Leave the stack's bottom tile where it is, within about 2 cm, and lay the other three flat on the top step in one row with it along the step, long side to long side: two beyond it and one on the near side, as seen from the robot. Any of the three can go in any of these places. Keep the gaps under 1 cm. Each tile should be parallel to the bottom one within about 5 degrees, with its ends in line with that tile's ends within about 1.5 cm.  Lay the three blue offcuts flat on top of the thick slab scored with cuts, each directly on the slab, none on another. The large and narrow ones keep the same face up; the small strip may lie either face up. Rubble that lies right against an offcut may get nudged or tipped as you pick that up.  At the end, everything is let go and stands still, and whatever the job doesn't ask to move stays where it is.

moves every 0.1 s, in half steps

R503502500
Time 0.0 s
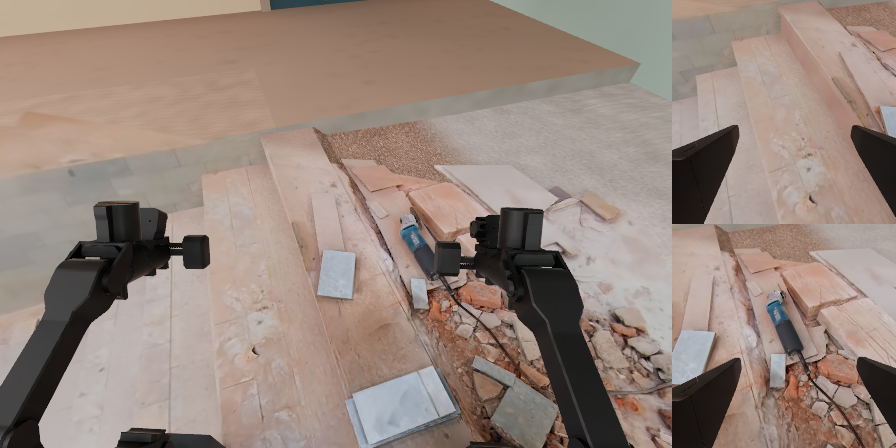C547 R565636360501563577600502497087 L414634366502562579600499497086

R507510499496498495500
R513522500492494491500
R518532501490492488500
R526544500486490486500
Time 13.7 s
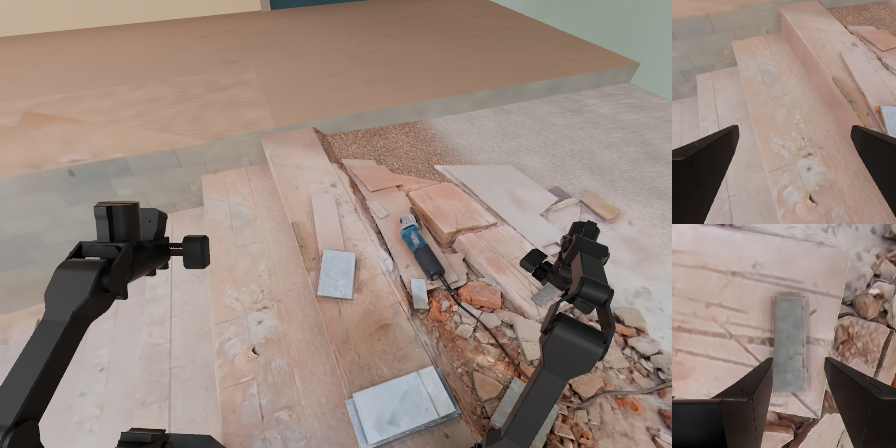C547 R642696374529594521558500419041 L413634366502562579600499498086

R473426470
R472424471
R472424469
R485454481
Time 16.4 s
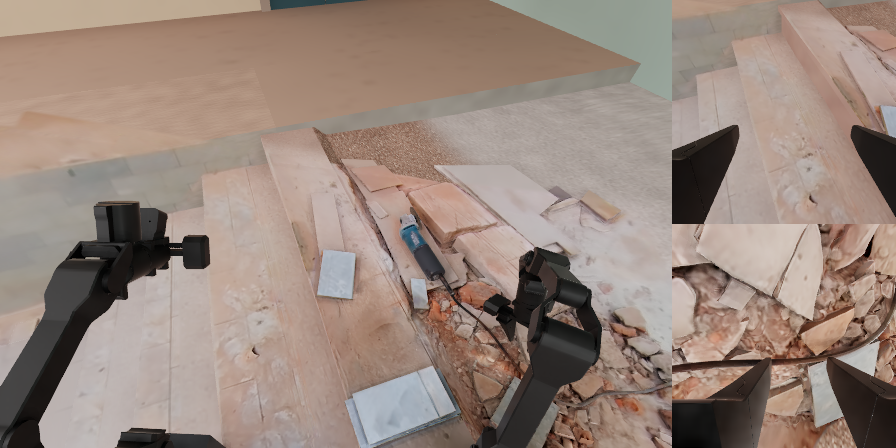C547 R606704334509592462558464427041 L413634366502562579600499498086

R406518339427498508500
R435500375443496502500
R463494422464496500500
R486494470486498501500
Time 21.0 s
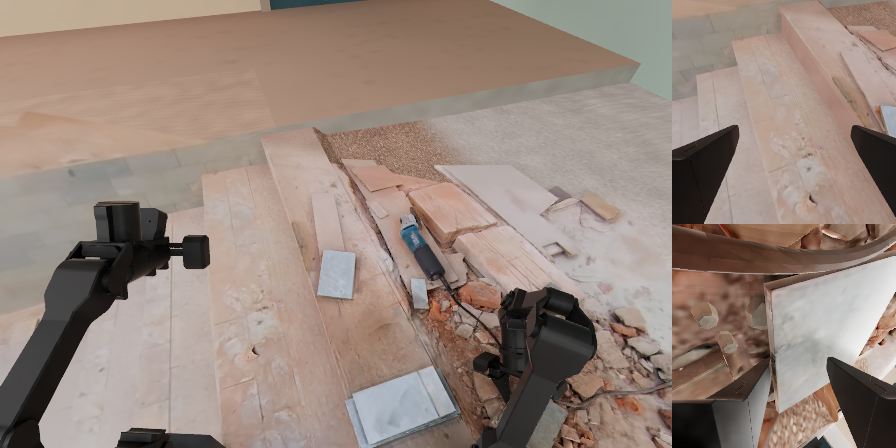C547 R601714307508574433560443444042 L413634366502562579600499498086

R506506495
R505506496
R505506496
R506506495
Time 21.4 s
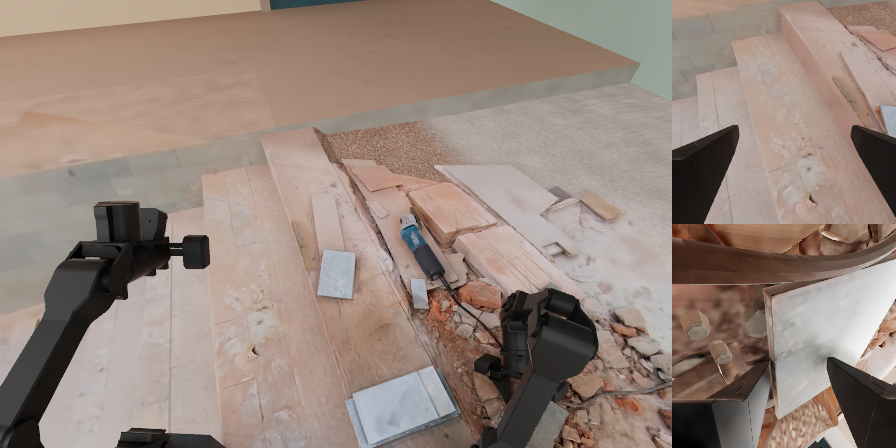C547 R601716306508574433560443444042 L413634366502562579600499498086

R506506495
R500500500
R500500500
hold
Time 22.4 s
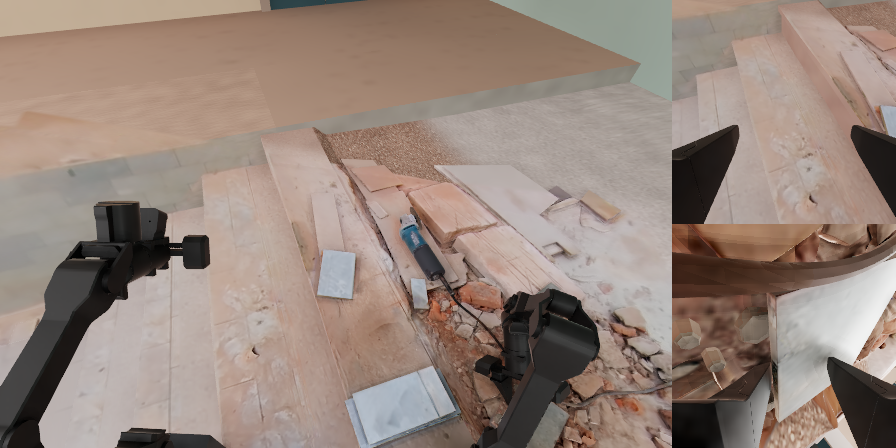C547 R602716305508573433560443445040 L413634366502562579600499498086

R498500501500500500490
R500500500500500500490
R500500500500500500490
R500500500501500502495
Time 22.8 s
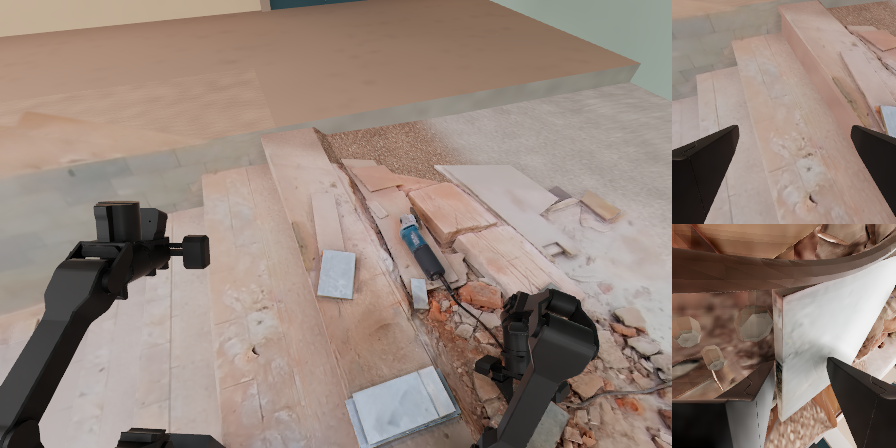C547 R602716305508573432560442445035 L413634366502562579600499498086

R500502500501500502490
R500502500500500500495
R499502498500500500495
R498494501500500500495
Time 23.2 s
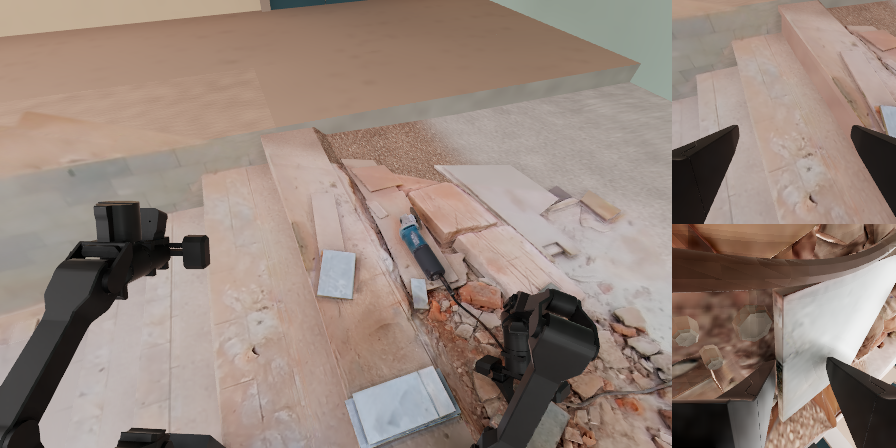C547 R602716305508573432560442445034 L413634366502562579600499498086

R497488500500500500505
R500480503
R498476501
R500472500501500502505
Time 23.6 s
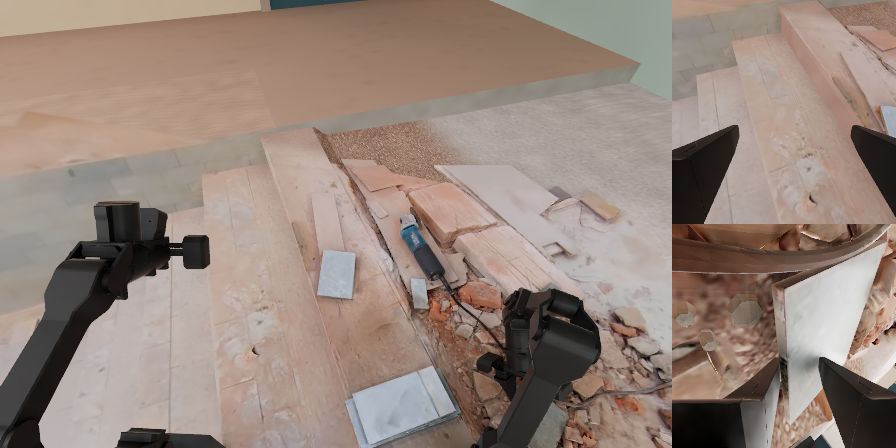C547 R602712306508574433560442444028 L413634366502562579600499498086

R502470499500500500505
R502466499500500500505
R502464496500500500505
R510464490
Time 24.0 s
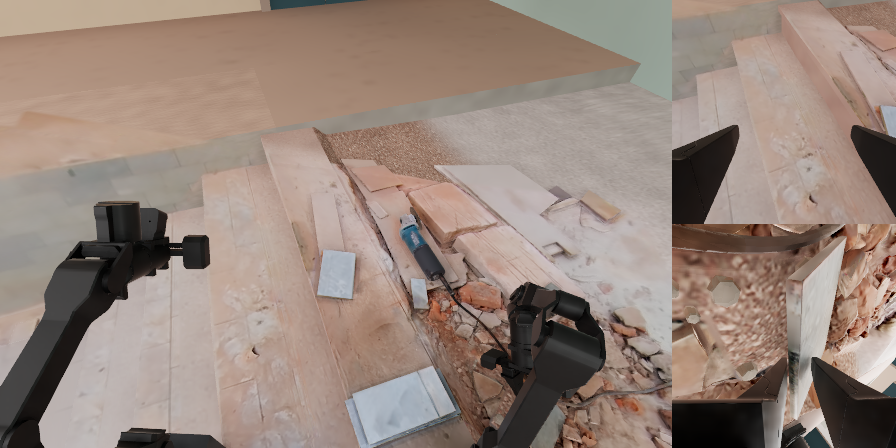C547 R602706305508574433560443444018 L413634366502562579600499498086

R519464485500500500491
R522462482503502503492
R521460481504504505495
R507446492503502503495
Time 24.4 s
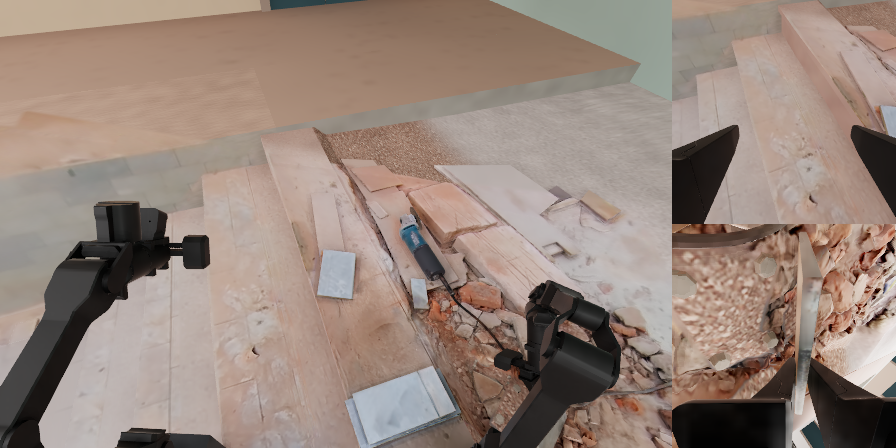C547 R606697302506574433560444443006 L413634366502562579600499498086

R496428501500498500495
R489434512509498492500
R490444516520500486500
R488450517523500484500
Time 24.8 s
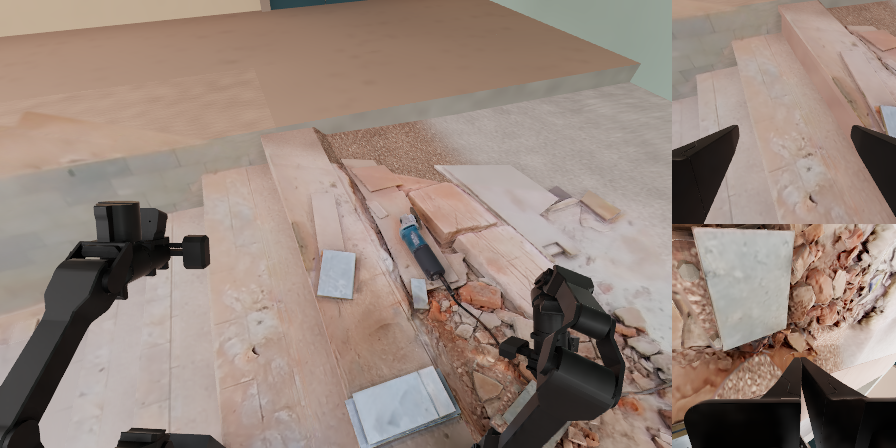C547 R605685304511579440558445439000 L413634366502562579600499498086

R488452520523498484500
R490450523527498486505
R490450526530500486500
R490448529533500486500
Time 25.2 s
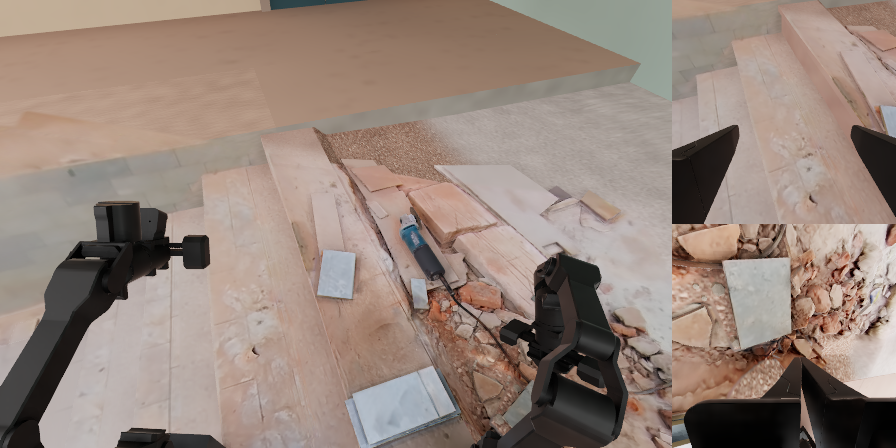C547 R603675309520587455553452430000 L413634366502562579600499498086

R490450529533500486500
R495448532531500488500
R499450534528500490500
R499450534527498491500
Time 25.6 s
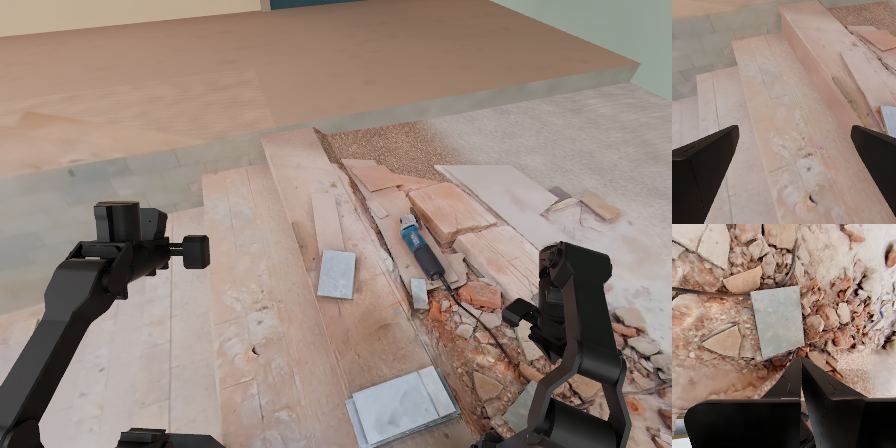C547 R603665316527593474549463421000 L413634366502562579600499498086

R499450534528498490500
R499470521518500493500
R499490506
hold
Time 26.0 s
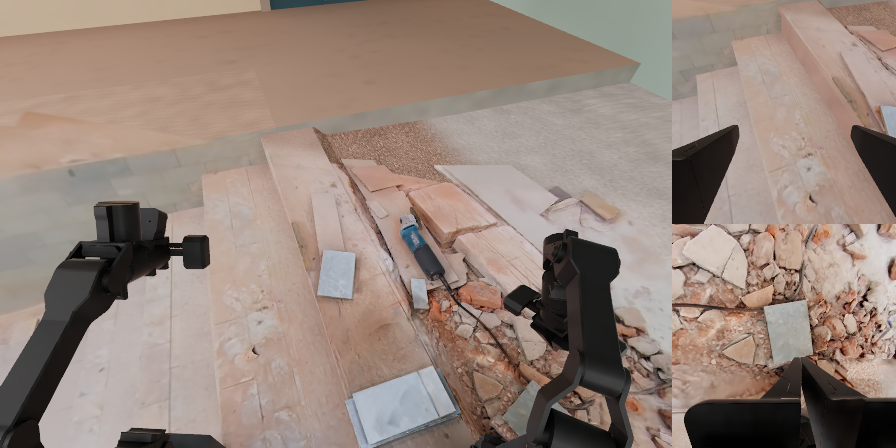C547 R602660319531594483548469418000 L413634366502562579600499498086

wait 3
R499512498494500502540
R500524497491502505540
R502530496489504506530
R502526496491504505508
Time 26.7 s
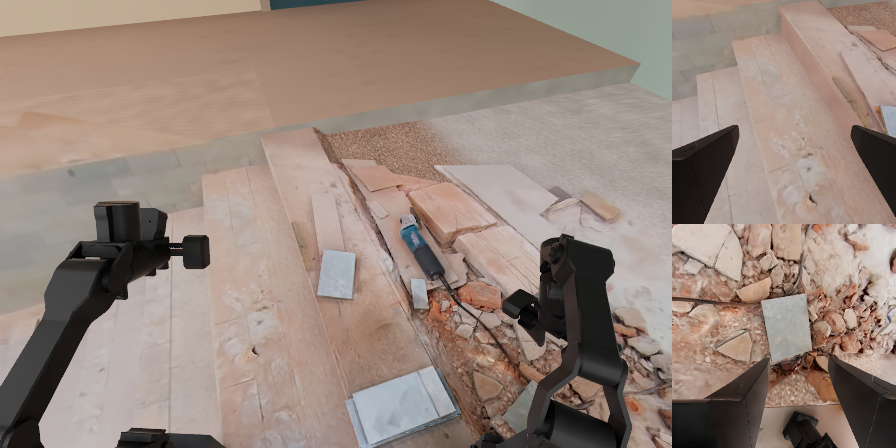C547 R602664318528593477548466419042 L413634366502562579600499498086

R502526496491502505500
R502528496491502505500
R501530494489502506500
R502526496491502505500
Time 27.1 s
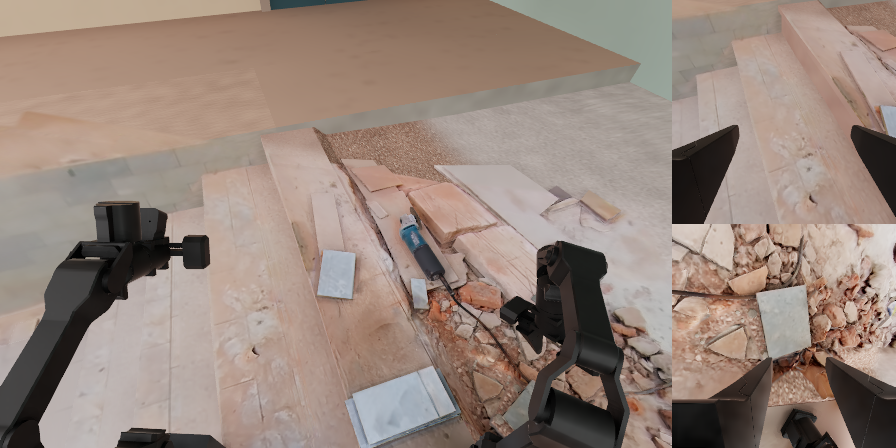C547 R603670317524592470548462421040 L413634366502562579600499498086

R502526496491504505500
R502528496489504506500
R502530496489502506500
R500526497491502505500
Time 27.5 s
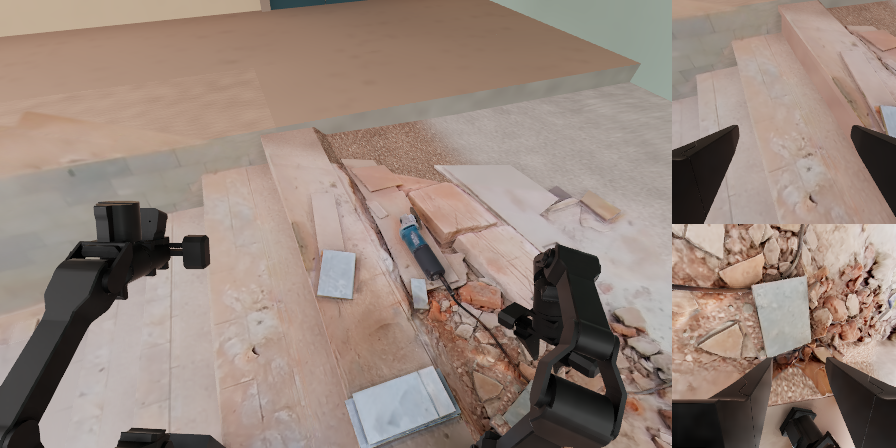C547 R603675316520591464548459423040 L413634366502562579600499498086

R500526497491502505500
R502528496489504506500
R502530493488504507500
R500526497491502505500
